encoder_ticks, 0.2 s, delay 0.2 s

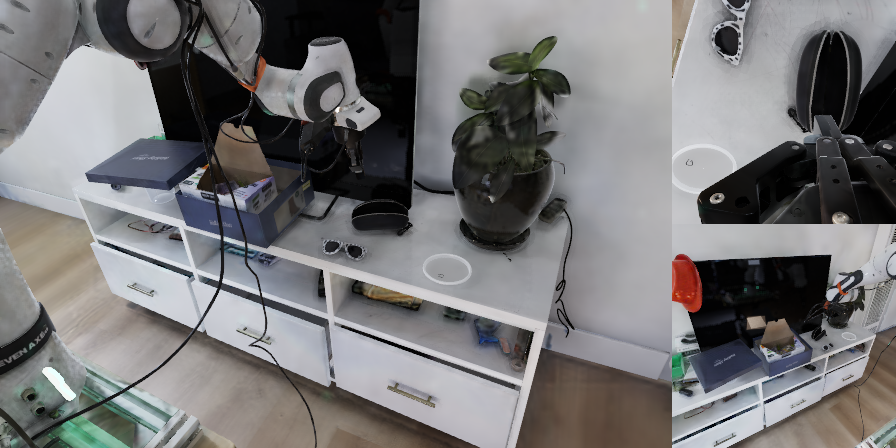R joints -14 46 2 -87 -4 148 55, 756 -167 209, 24 -5 -97, 87 45 19, 0. Camera -140 -647 722, 71 45 -54, 49 -87 -7
1889,2567,2066,1063,1998,3727,2669,0

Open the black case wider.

1886,2662,2066,1197,2004,3684,2669,0
